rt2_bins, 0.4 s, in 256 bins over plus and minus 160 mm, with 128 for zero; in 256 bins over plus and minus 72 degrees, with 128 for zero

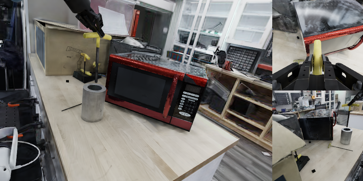R 530 43 388, 70 13 -71, 26 -96 7, 19. Camera 255 -587 439, 60 71 -37, 80 -57 19

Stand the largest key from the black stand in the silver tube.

0 127 132 104 125 127 129 255
